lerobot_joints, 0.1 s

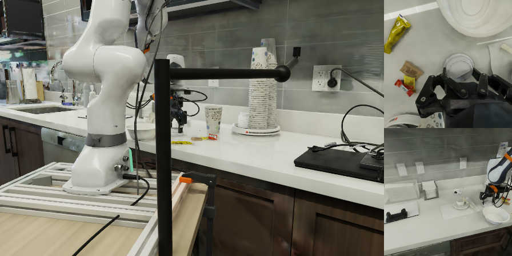R joints -7 15 -4 -137 1 152 29, 493 -89 15, -1 1 -100, 64 77 0, 75. Camera -797 -399 283, 97 17 -19, 18 -98 0
{"j1.pos": -6.6, "j2.pos": 15.0, "j3.pos": -4.0, "j4.pos": -136.7, "j5.pos": 1.4, "j6.pos": 151.9, "j7.pos": 28.6, "grip.pos": 89}

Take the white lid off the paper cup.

{"j1.pos": -6.4, "j2.pos": 16.1, "j3.pos": -4.1, "j4.pos": -134.6, "j5.pos": 1.0, "j6.pos": 151.2, "j7.pos": 29.6, "grip.pos": 47}
